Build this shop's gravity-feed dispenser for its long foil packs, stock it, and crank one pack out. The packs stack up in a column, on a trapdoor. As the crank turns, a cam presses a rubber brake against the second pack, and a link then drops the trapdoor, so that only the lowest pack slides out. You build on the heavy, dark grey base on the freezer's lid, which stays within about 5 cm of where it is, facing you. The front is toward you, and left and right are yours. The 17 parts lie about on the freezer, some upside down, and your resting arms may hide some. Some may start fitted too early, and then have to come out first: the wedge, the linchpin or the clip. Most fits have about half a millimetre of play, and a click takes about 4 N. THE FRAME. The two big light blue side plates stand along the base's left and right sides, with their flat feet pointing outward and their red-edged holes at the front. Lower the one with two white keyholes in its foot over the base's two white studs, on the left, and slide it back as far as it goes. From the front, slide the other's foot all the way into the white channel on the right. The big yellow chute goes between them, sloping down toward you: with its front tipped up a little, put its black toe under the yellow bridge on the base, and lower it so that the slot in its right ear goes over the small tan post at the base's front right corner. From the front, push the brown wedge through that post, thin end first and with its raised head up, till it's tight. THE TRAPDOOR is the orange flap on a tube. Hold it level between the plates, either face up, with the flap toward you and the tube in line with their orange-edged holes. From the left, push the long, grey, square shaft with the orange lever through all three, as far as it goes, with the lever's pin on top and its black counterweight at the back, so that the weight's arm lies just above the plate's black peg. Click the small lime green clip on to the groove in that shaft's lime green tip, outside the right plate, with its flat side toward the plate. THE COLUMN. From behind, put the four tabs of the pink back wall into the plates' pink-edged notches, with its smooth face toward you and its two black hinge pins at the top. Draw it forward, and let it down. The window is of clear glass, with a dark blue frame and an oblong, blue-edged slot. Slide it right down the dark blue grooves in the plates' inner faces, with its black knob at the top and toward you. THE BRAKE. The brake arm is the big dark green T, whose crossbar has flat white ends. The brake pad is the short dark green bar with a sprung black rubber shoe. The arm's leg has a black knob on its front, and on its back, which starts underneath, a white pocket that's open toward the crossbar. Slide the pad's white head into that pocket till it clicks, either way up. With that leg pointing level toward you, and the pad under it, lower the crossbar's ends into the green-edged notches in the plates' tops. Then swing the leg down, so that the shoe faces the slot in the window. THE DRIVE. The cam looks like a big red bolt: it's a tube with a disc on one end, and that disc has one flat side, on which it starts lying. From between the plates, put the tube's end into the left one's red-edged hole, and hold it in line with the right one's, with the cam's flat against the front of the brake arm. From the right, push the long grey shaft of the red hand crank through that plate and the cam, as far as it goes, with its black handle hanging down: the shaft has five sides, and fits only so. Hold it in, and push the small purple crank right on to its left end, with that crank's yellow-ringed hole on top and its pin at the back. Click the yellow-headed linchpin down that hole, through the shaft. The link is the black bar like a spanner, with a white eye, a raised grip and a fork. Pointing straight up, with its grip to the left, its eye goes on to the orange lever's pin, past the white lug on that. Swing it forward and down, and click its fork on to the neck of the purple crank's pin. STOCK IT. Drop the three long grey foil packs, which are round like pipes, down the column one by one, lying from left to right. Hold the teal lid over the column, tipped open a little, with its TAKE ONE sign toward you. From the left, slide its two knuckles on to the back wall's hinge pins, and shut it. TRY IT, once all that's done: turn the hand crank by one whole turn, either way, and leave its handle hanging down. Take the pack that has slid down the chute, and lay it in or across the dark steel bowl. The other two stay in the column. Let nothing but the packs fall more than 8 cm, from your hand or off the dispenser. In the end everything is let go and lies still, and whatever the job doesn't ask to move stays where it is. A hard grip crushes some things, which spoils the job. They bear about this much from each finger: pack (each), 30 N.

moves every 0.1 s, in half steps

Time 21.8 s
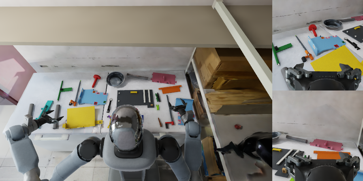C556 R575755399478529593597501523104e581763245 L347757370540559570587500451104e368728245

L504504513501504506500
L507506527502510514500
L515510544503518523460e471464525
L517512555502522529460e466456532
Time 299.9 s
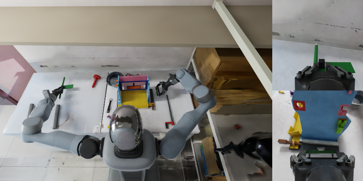C556 R543777433439579499490493599088e599679353 L322777450503543590599487503018e351696311

R490438547514506502490 L566460500514510484490
R488438547514506504490e507496491 L567458498514510484490
R486438545512504503490e507500493 L563458496514508486490
R488440545512506503490 L565458496514508486490
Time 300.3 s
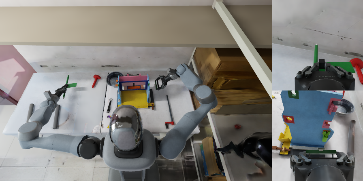C556 R541766442438578507493485599088e600677352 L333771449512535593597477496018e350698305

R491440543512506503490 L567456496514510486490
R488436545514504504490 L565456496514510486490
R483424552516506502490 L574448491516510484490
R479412558518508504490 L586440487516512482490
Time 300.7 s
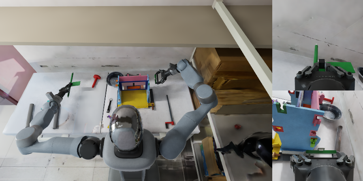C556 R539751452437575518499475597088e599674351 L349761447523522595593467486018e349701297

R474402559522508505490e501490496 L593436484517514480490
R474404559520508504490e501494496 L593434484519514480490
R467404552519508506490 L589436479516514482490
R463406552519508506490 L590434477516514482490
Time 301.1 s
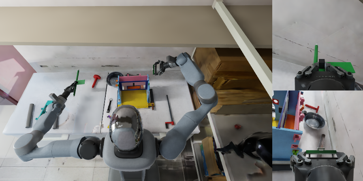C556 R533732463436569532506462592088e598671350 L366749443534508594586457473018e349706290

R439412533517504506490 L590430477516514482490
R423422520517502506490 L588432475514512482490
R419446500513498506490e500498498 L573440477514510486490
R425466488507496505490e504506501 L563448480512510487490
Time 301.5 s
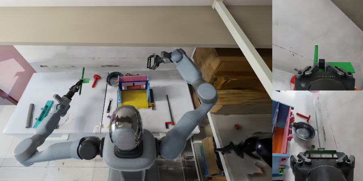C556 R519718466433563540509453588088e597668350 L382738438541496591578450462018e349709284

R429476487505498507490 L557450481510510487490
R431480485507498507490 L555450479509508489490
R426480477507496505490 L555452479509508489490
R427480475505496505490 L555452479509508489490e501500492
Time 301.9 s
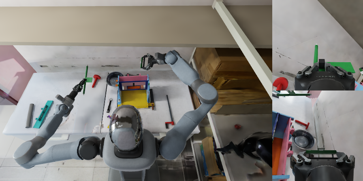C556 R508715464431559542510450586088e597668350 L392731434545488588572447456018e350711282

R427482475505496505490 L555450477511508489490
R427486473505496505490e499510506 L556454475509510489490
R427486471505496505490e499514508 L554456475507510489490
R456492480 L530470484505506495490
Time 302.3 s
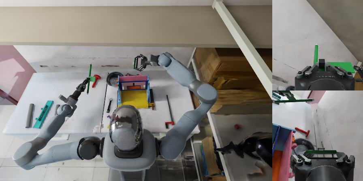C556 R492712458428554543510447584088e596669351 L403722430550479584565444448018e350711280

R460496481502496502490 L532466484507506495490
R444490477503498504490 L541458479509506491490
R428488467505496505490 L554450473509508489490
R426492462505494505490 L545458476507508491490
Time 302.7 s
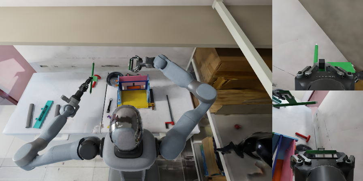C556 R482710454426551543510445583088e595669352 L411714426552472581559444443018e350712279

R430492463505496505490e495512511 L535464478505506493490
R432492463505496505490e494516513 L531466480505506493490
R431500459505494505490 L526472485505504495490
R432506461505496505490 L520478488504502497490
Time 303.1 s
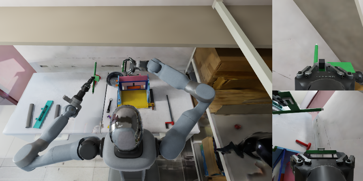C556 R468709447423546544511441580088e594671354 L417709422553468578555443439018e350713279

R433508457505496505490 L515480490504502497490
R433510455505494505490 L509486493
R433512455505494505490e487522521 L504492497
R435514456505496505490e487526523 L502494498
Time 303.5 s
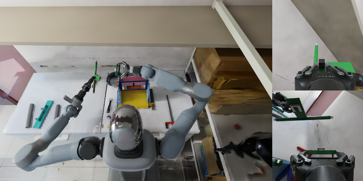C556 R457710440421542544511438578088e592672357 L418708421554467578554443438018e350713279

R459508471 L500494498
R460508469504496502490
R450506467505498505490
R436516450505494505490
